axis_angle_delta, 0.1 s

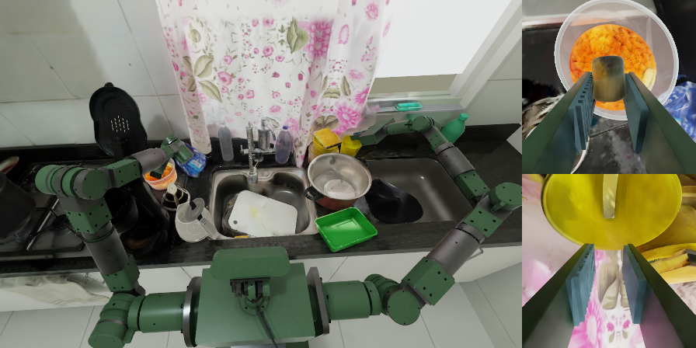R 667 -489 392, 57 45 -69, -62 79 0, 22. L 563 398 366, 32 47 -82, 94 -28 20, 23. Camera -118 -23 1122, 63 -2 -78, -5 -100 -2

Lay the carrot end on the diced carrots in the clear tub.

right gripper: 2.2
left position: 0.9 0.8 -1.6; rotation: -0.79 0.48 -0.39 1.8; gripper: 0.0
